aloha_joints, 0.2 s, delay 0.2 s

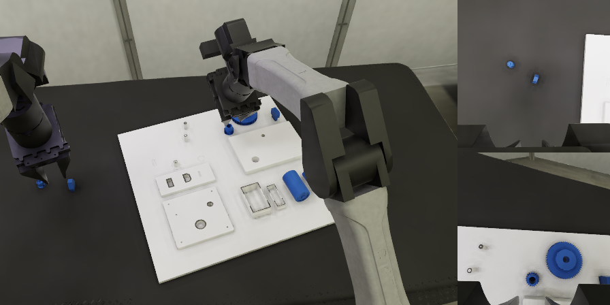R joints 14 133 116 -39 0 0, 537 -118 65, 55 13 -82, 24 -97 0, 32. L joints -5 104 95 -61 -7 -20, 376 220 142, 34 9 -94, 26 -96 0, 26. Camera -121 -5 711, 66 -10 -75, -16 -99 -1
[-0.096, 1.819, 1.654, -1.071, -0.122, -0.343, 0.36, 0.246, 2.318, 2.026, -0.676, 0.003, 0.002, 0.44]

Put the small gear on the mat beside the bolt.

[-0.096, 1.819, 1.654, -1.071, -0.122, -0.343, 0.35, 0.245, 2.392, 2.074, -0.652, -0.002, 0.005, 0.43]
